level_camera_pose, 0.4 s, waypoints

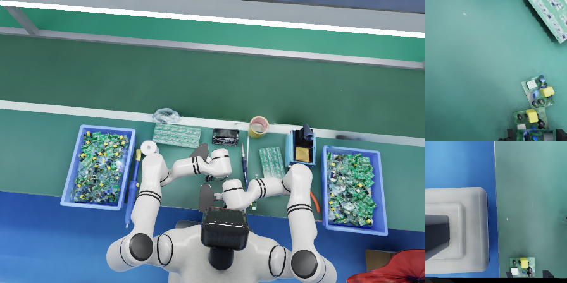R 70 1086 93, 0 100 1, 9 0 100, 45. L 18 1140 222, -6 100 7, 66 -2 75, 61. Camera 1166, 1 95 31, 100 -1 0
R518772273500600501509500600045 L504785305494600507566498575061

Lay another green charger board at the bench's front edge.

R518772273501600501510499600044 L504785306494600507566499575062
